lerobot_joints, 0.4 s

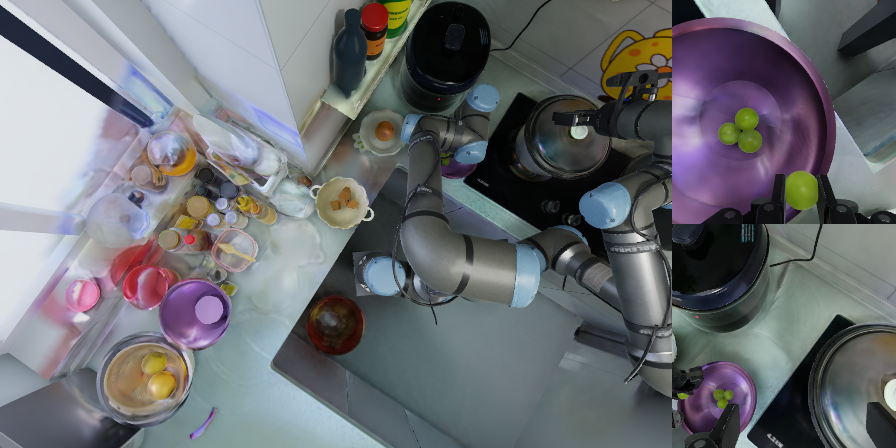R joints -73 -55 -112 -77 83 15, 378 -272 428, 48 0 -88, 0 -100 0, 88. L joints -106 -98 -113 -64 93 145, 415 -36 122, -11 7 -99, -32 94 11, 24. Camera 79 353 1202, 10 -1 -100, -9 -100 0
{"right_j1.pos": -73.5, "right_j2.pos": -54.8, "right_j3.pos": -111.5, "right_j4.pos": -77.5, "right_j5.pos": 82.9, "right_j6.pos": 14.6, "right_grip.pos": 100, "left_j1.pos": -106.5, "left_j2.pos": -98.4, "left_j3.pos": -113.0, "left_j4.pos": -64.1, "left_j5.pos": 92.6, "left_j6.pos": 144.7, "left_grip.pos": 27}

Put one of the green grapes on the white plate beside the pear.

{"right_j1.pos": -73.5, "right_j2.pos": -54.8, "right_j3.pos": -111.5, "right_j4.pos": -77.5, "right_j5.pos": 82.9, "right_j6.pos": 14.6, "right_grip.pos": 100, "left_j1.pos": -89.1, "left_j2.pos": -94.5, "left_j3.pos": -122.8, "left_j4.pos": -51.7, "left_j5.pos": 92.1, "left_j6.pos": 192.3, "left_grip.pos": 27}
